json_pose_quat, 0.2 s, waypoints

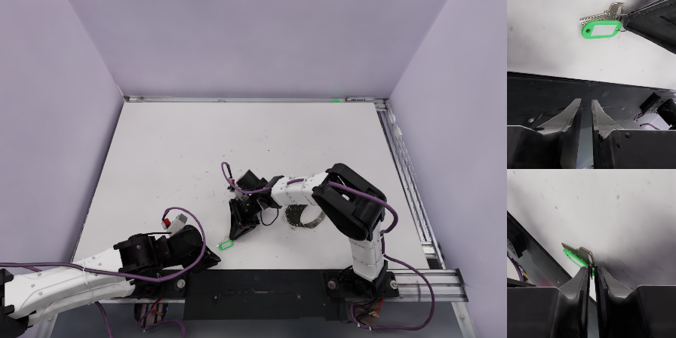R 151 72 17, -24 62 -74, 24 -71 -67, 4. L 64 122 64, 30 -44 -85, 53 -67 53, 13. Camera -110 11 854, 52 0 -86, 0 -100 0
{"right": {"position": [0.151, 0.072, 0.017], "rotation": [0.351, -0.921, -0.156, 0.069], "gripper": 0.004}, "left": {"position": [0.064, 0.122, 0.064], "rotation": [0.265, 0.910, 0.312, 0.072], "gripper": 0.013}}

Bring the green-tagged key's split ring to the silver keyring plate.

{"right": {"rotation": [0.346, -0.922, -0.158, 0.070], "gripper": 0.000}, "left": {"gripper": 0.012}}
